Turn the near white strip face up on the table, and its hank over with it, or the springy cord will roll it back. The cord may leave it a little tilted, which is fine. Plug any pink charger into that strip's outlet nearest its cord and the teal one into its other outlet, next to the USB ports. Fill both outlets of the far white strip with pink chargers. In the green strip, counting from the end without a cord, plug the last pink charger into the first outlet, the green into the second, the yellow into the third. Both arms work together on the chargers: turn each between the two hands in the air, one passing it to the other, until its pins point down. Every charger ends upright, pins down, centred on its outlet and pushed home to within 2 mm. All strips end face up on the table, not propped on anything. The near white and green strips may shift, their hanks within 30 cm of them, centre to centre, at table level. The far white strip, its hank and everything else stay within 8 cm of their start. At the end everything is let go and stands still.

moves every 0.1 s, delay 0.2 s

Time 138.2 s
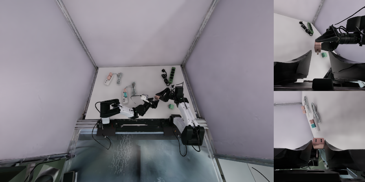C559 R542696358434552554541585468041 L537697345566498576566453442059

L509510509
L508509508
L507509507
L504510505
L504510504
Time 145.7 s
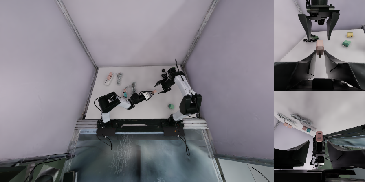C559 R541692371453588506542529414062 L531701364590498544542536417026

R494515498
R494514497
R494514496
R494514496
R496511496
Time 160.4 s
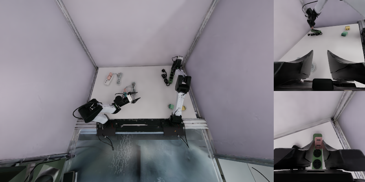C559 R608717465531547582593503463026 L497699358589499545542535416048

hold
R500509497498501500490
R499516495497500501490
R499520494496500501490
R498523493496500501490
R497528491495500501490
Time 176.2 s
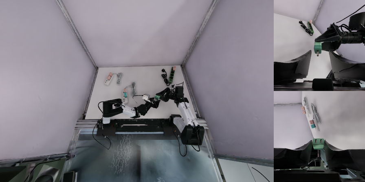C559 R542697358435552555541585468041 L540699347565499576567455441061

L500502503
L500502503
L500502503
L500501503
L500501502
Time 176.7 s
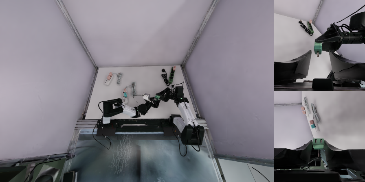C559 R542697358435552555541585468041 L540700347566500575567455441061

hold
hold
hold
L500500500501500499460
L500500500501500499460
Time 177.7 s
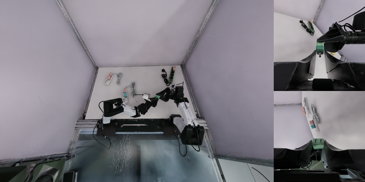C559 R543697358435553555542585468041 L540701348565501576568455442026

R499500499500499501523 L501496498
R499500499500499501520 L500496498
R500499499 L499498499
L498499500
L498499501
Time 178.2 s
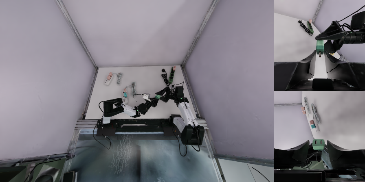C559 R542696358435552555541585468062 L540700348567499575566455440026

L498500501
R504498496 L498500501
R509495493 L498500501
R517489486 L498500501
R523484480 L498500501
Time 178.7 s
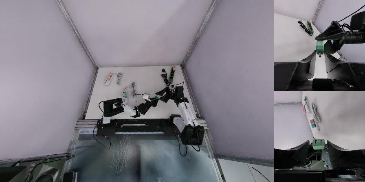C559 R542696358434552554541586468062 L540700348567499575567455440026

R520479480494498499500 L498500505504502504490
R514478481487497501500 L497501509508505508490
R502479491474496502500 L496501515516510516490
R495484501464498503500 L493501521523514521490
R488491510456500501500 L489500524530517525490
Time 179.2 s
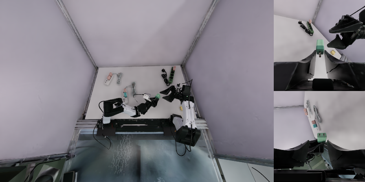C559 R550686356436554555540584465062 L540700349568499573567460438026

R485497514452502497500 L489497521535520526490
R485504515451505493500 L489491515537522525490
R486506514453507489500 L490486510539523522490
R489510508459507487500 L491484505535521517490
R491512503465507487500 L493484501530519513490
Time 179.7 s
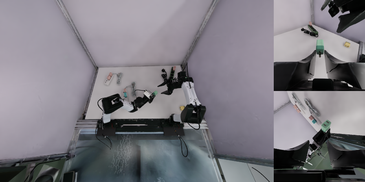C559 R545681367434571523542560432062 L533705362579502561561504421026

R498512494475506489500 L496487496521514508490
R502509489483505492500 L499487493513510504490
R505506488489504494500 L499488493508507500490
R505504489492503496500 L499489495505504499490
R504504491494502496500 L498490497503503498490
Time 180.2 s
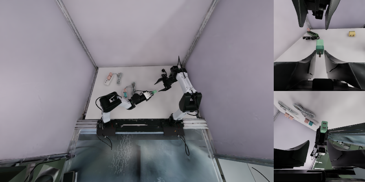C559 R541684372441581503543535417062 L531704365588501547544533417026

R504504492495501496500 L497491498502502498490
R503503493496501497500 L497491499
R503502495497501498500 L497493501
R501501497 L498496501
hold
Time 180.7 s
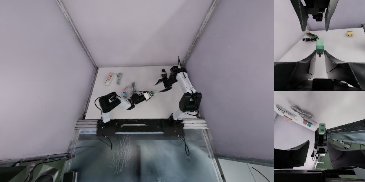C559 R542685370444583500543529414062 L531702364590499544542536416026

hold
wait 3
R499505498499500501500
R498511497499501502500
R496520499
R494524502
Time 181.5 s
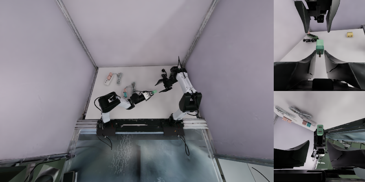C559 R542686369444583499542527413062 L530701364590498544542536417026

R494521507501501502500
R492517508503501502500
R491515508503500502500
R491514507
R491512506
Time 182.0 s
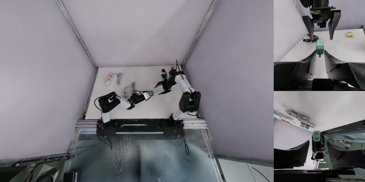C559 R541693368444583497541524412062 L530701364590498544542536417026

R493511506
R492511505
R492510504
R491509503
R493507503
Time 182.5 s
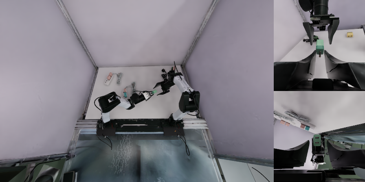C559 R539697369444583498541525413062 L530701364590498544542536417026

R495505503
R497504503
R497504503
R497504502
R497504502
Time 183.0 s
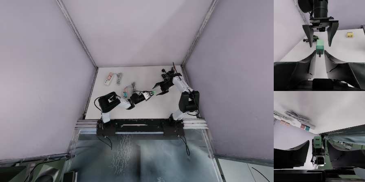C559 R537698369444583498541526413062 L530701364590498544542536417026

R498503501
R498502501
R498501501
hold
hold
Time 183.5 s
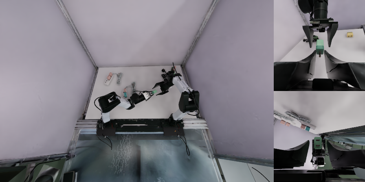C559 R537699370444583499541527413062 L530701364590498544542536417026

hold
hold
hold
R500500499500500500460
R500500499500500500460
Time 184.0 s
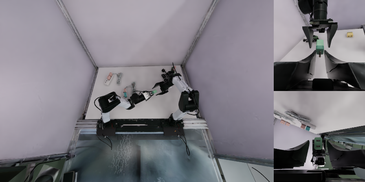C559 R537699370443582498541527413062 L530701364590498544542536417026

R500500499500500500460
R500500499500500500485
R501500499500500500485
R500500499500500500485
L500500501500500500523
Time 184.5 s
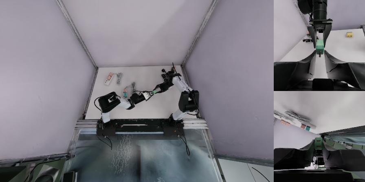C559 R537699370443582498541527413026 L530701364590498544541536416026

L500500501500500500523
L500500501500500500520
hold
hold
hold
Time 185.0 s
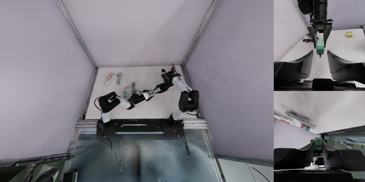C559 R537699370443582498541526412026 L530701364590498544541536416048

hold
L495500498
L490501495
L479502490
L470500486
R506502514506498497490 L458490487502499497500
R512506526513496494490 L450482491503499495500
R523511549522493488490 L442478496503499495500
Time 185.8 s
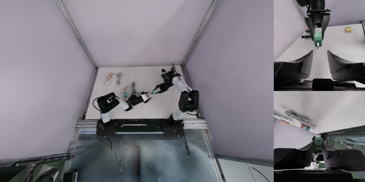C559 R537699369443582498541526412026 L524706360590503544540535415048

R532517569531490482490 L439478498503501495500
R544519584536488477490 L449482496502502496500
R552519591539487473490 L460490493501504498500
R558515593539487470490 L480499491500505500500
R562512594539488468490 L492506492498505502500
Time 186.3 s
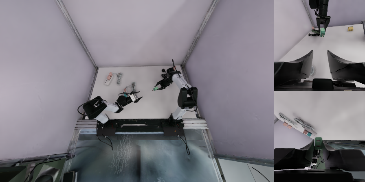C559 R543703385453587513552539424026 L501699360588497548546536419048

R566508593537490466490 L499509494498504502500
R569503593536491464490 L500509496498502502500
R574497592534493462490 L499508497
R578492591533494461490 L499507498
R583486587531497459490 L499506498
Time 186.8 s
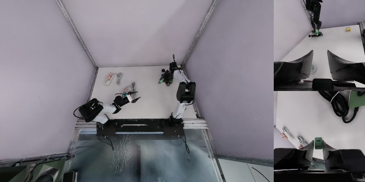C559 R561708413478588542575543449026 L498698359589496545543536417048

R587482584529499458490 L500504499
R588478577527501458490 L500503500
R587474572525503458490 L500502500
R573481558520504466490
R558487548516504474490 L500502500
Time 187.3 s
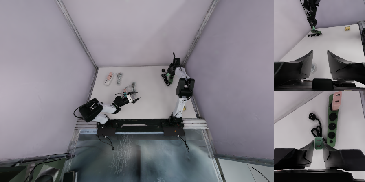C559 R585708438508575565591521464026 L497699358589497545543536417048

R541492535512504483490 L500502501
R530494528510503488490
R523490522509503491490
R521486519509503493490
R520483517509504493490
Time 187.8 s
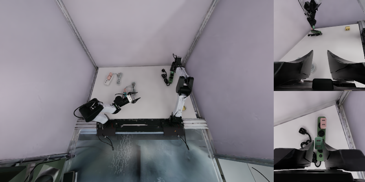C559 R597711449522566571594505465026 L497700358590498545542536417048

R519483515509504494490
R519484515508504494490
R518485514508504494490
R516487512507504495490
R512491509505503497490
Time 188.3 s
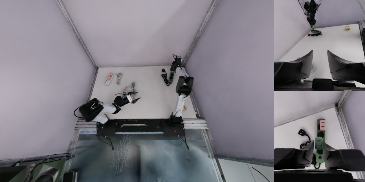C559 R599710450524564573594504465026 L497700358589498545542536417048

R506495505503501498490
R501498503
hold
R497502499
R497503498
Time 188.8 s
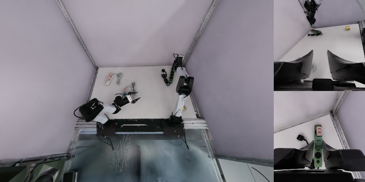C559 R603707453529558576593502463026 L497700358589498545542536417048

R497503498
R497503498
R497503498
R498503498
R498503498
R498503498
R498503498
R498503498
R498502499
R498501499
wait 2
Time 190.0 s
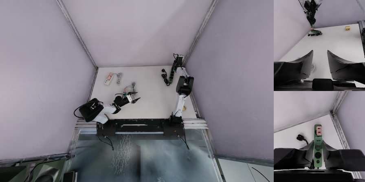C559 R603708453529559576593502463026 L497700358589498545542536417048

R500503500
R501505500
R502509501
R502512502
R502511503
R503512505
R504513506
R504513506
R504512506
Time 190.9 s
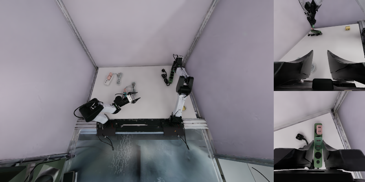C559 R603710453528560575593502463026 L497700358589498545542536417048

R504510506
R504507505
R504504505
R504502504
R504502504
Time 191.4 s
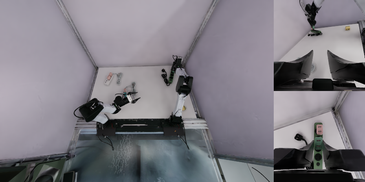C559 R603714454528560575593502463026 L497700358589498545542536417048

R504503504
R504503504
R504502503
R504501502
R503498501
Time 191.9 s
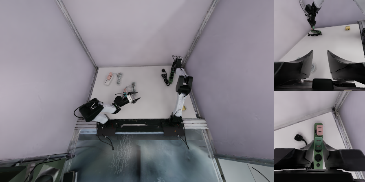C559 R603714454528560575593502463026 L497700358589498545542536417048

R503497501
R502498500
hold
hold
hold
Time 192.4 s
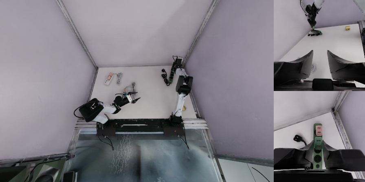C559 R604715455528559576593502463026 L497700358589498545542536417048

hold
R500500500
R501500500
R501502500
R501505500
R501507500
R501510500
R500514499
R500516498
R500516498
R500513498
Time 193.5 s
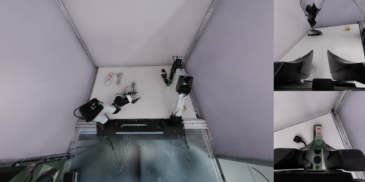C559 R604715455529558576593503463026 L497700358589498545542536417048

R500510499
R500507499
R500507498
R500508498
R500508498
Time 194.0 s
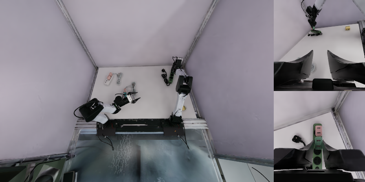C559 R604717455529558576593503463026 L497700358589498545542536417048

R500507498
R500505499
R500504498
R499503498
R499502499
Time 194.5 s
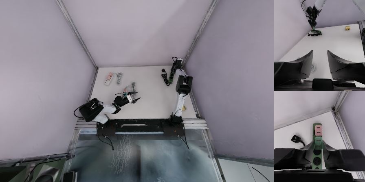C559 R604718455529558576593503463026 L497700358589498545542536417048

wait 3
R499509496497500501490
R498517493496500501490
R498521492495500501490
R497524490495500501490
R497529487493500502490
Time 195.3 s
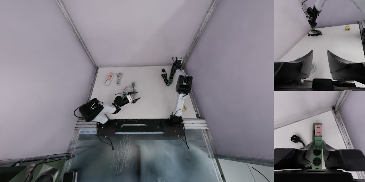C559 R604719455529558576593503463026 L497700358589498545542536417048

R496534484492500502490
R495539481490500502490
R495544477489500502490
R494547475487500503490
R494550474484500503490
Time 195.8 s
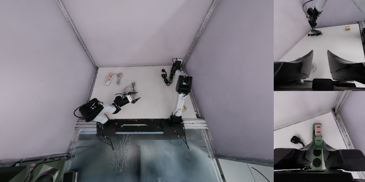C559 R604720456529555578593503463026 L497700358589498545542536417048

R494552474480500504490
R494555473477500505490
R494558473474499505490
R494560471475500505490
R493562468477500505490
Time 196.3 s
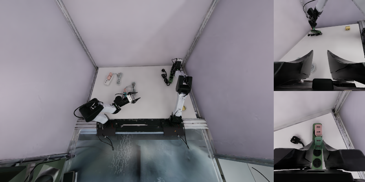C559 R604720456529554579593503463026 L497700358589498545542536417048

R493565465478500504490
R492567464479500504490
R492569462479500504490
R492570461479500504490
R492568462478500504490
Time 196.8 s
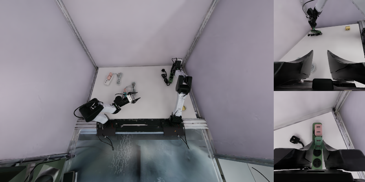C559 R605721456529556578593503463026 L497700358589498545542536417048

R491570460478500505490
R491572459477500505490
R491574458476500505490
R491576456475500505490
R491578455474500505490
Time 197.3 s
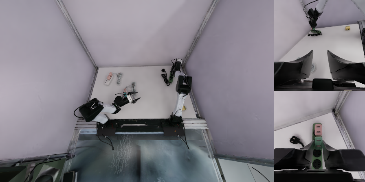C559 R604721456529553580593504464026 L497700358589498545542536417048

R490580454474500505490
R490582452473500505490
R490584451473500506490
R489586450472500506490
R500500500500500500490
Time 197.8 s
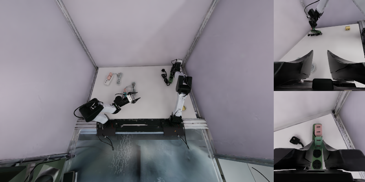C559 R605721456529550582593504464026 L497700358589498545542536417048

R500500500500500500490
R499502498
R499504498
R499501498
R499497498
R499492497498500501534
R499487497498500501534
